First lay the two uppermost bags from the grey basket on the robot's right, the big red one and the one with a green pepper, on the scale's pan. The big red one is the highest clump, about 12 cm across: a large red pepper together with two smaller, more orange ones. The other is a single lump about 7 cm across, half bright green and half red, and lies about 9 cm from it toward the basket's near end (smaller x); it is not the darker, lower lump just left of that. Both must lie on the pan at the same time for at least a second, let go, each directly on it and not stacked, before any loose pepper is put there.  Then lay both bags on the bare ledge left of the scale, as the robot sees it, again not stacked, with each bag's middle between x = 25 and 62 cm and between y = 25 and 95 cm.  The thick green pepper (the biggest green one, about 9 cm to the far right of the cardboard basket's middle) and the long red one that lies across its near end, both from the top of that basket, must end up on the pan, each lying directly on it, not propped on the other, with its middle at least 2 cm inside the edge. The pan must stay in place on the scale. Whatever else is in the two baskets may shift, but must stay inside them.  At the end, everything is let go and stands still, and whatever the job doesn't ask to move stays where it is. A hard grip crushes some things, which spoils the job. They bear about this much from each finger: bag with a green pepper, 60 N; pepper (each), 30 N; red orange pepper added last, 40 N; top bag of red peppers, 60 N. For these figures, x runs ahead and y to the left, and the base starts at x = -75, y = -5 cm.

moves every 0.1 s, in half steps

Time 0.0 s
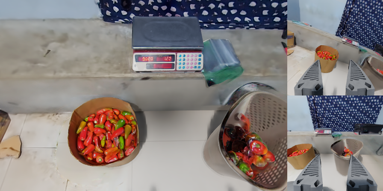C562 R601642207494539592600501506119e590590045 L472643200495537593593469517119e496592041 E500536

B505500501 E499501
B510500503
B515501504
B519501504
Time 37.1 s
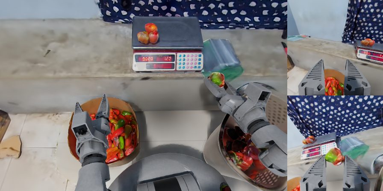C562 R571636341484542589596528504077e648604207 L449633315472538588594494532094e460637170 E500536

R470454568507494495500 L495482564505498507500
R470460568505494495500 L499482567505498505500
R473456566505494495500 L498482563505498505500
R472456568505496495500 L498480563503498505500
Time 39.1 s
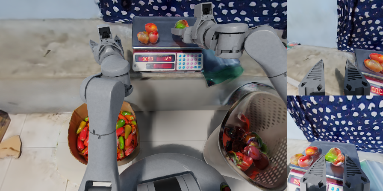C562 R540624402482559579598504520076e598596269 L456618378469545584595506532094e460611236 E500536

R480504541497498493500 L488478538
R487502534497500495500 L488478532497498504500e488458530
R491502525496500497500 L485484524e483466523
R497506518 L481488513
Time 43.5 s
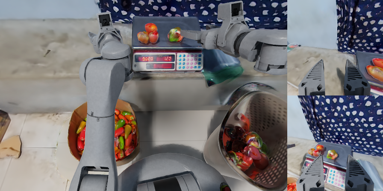C562 R548608381473553580595502530101e616600260 L455615384467546583594508533094e459604241 E500536

R505502487e526492491
R505500487500498500500
R500502490
R497504493
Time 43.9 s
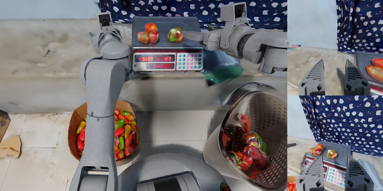C562 R549608380473553580595502531101e619599258 L455615384467546583594508533094e459604241 E500536

R497502495
R495502495
R495502495
hold
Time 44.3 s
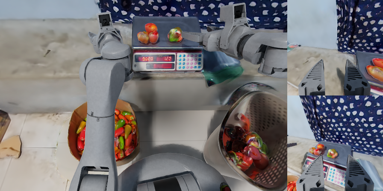C562 R549608379472553580595502531101e619599258 L455615384467546583594508533094e459604242 E500536

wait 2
B502502494
B502502489
B502502484
B502502482
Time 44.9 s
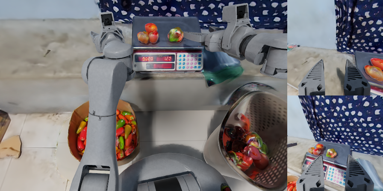C562 R552608379474553580595502530101e620599257 L458615385469546583595508531094e460604243 E500536

B502501481
B502501480
B502501480
B502502480
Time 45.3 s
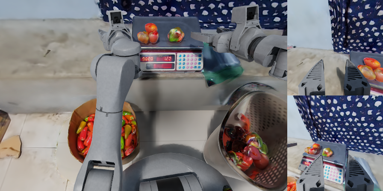C562 R559608378477553581597502526101e623599253 L466615388472546584596508527094e462604245 E500536

B502502481
B502502481
B502502481
B502502481
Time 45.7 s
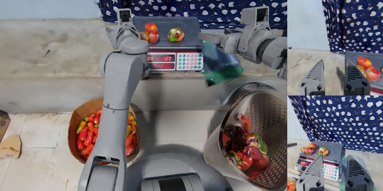C562 R566608376480553582597503522101e625599250 L473615390475546585597508524094e464604248 E500536

B502502480
B501502480
B501502480
B501502480
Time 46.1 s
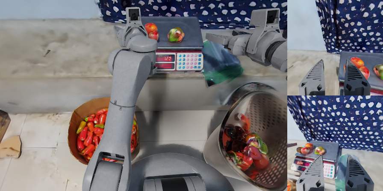C562 R574608375483553583598503518101e627599246 L481615392479546586598508520094e467604250 E500536

B501502481
B501502481
B501502481
B501502480
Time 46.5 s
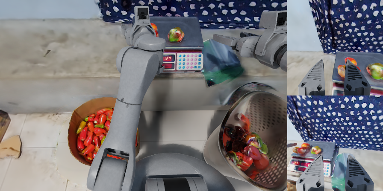C562 R581608373486553584599503515101e630599242 L489615394482546587598508516094e469604253 E500536

B501502480
B501502480
B501502481
B501502481
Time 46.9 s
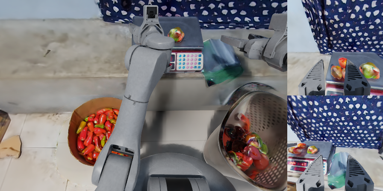C562 R587608371489553584599503511101e631599239 L496615395485546588599508513094e471604255 E500536

B501502481
B501502481
B501502486
B501502492
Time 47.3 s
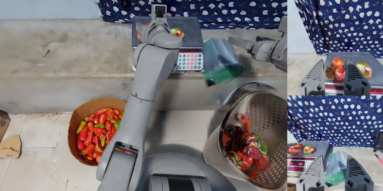C562 R594608369492553584600503507101e633599235 L504615396488546588599508509094e474604257 E500536

hold
hold
hold
hold
L505528516486502499500
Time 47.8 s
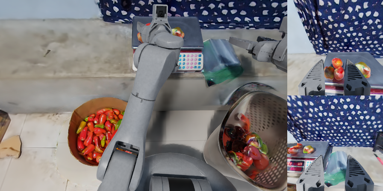C562 R595608369493553584600503507101e633599235 L505616397489547587599508508094e474603258 E500536

L510554530474506497500
L513532521482506497500
L507524528488504499500
L510546540484504499500
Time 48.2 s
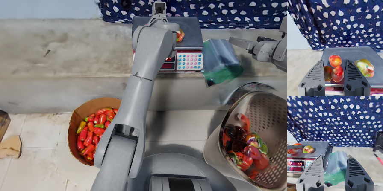C562 R595608369493553584600503507101e633599234 L507626402492559580600508503094e475592264 E500536

L504528530490502499500
L495508524
L496516530
L493512522500498502494e499466512
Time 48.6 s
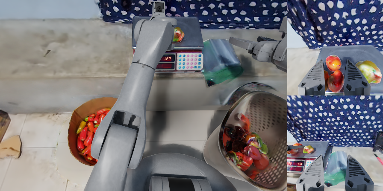C562 R595608369493553584600503507101e633599234 L507630407494562578600507502093e475582268 E500536

L492500508500498502494e496480506
L494496504500500500488
L496498502500500500488
L500500502500500500488
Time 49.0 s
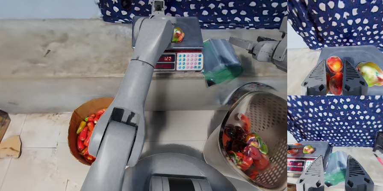C562 R595608369493553584600503507101e633599234 L506630408493562578600508503074e474580269 E500536

L502502500500500500488
L502500500500500500488
L502502500500500500488
L502502500500500500488
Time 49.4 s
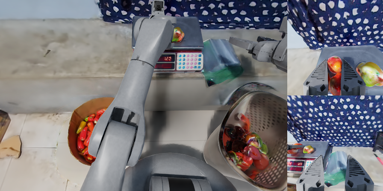C562 R595608369493553584600503507101e633599234 L506630408493562578600508503059e474580269 E500536

L502500500500500500488
L502500500500500500494
L502500500500500500494
L500478498500500500494
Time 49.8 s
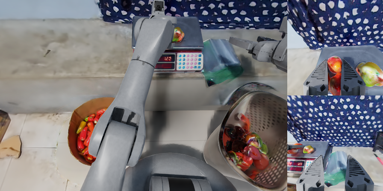C562 R595608369493553584600503507101e633599234 L506630408493562578600508503059e475579269 E500536

L502454496500500498504
L500438498
L500436498
L500460498
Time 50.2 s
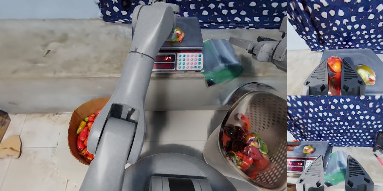C562 R595608369493553584600503507101e633599234 L507620407493562578600507503059e474577269 E500536

L500480500
L498494500
L498494502
L498494502
L498496500
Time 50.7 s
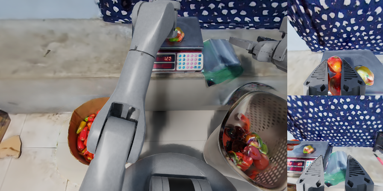C562 R595608369493553584600503507101e633599234 L507619407493562578600507503059e475576270 E500536

hold
hold
hold
hold
L468502506502498500500
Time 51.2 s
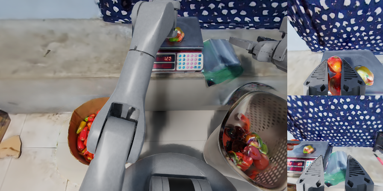C562 R595608369493553584600503507101e633599234 L506618407493562578600507503059e474577269 E500536

L439504511504494500500
L431508512504494500500
L433508512504494500500
L427506512506494500500
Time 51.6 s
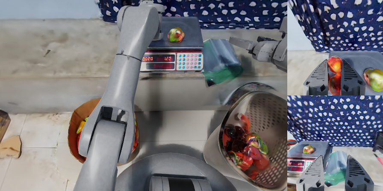C562 R595608369493553584600503507101e634599234 L494620409491560580600507507059e468580268 E500536

L431504512506494500500
L428508510504494500500
L424508510504494498500
L428506508504494500500
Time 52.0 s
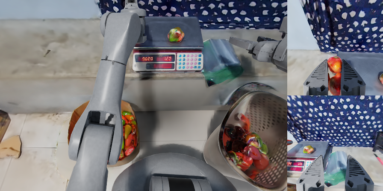C562 R595608369493553584600503507101e634599234 L481622411488558581599506510059e462584267 E500536

L430510506504494500500
L428512504504494500500
L430512504
L430514502
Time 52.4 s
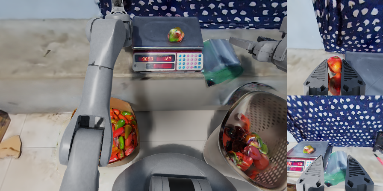C562 R595608369493553584600503507101e634599234 L468625411486557581599505513059e456586264 E500536

L424514500502496500500
L430514498
L434516496500496502500
L430520494
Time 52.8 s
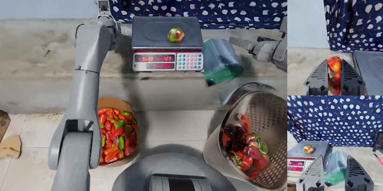C562 R595608369493553584600503507101e634599234 L455629410485557581599505515059e450587262 E500536

L434520494
L431522490
L431524488498498500500
L435524487
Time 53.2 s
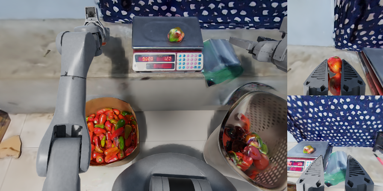C562 R595608369493553584600503507101e634599234 L443633408484558580599505516059e444589259 E500536

L437526485498498502500
L435532483496500502500
L439528485
L435528483
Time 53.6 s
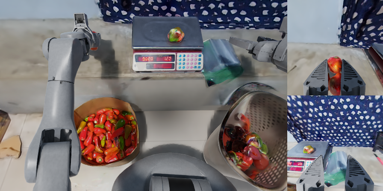C562 R595608369493553584600503507101e634599234 L432639405484560579599506515059e438588256 E500536

L433532482496500502500
L437530483
L443526487
L451530491
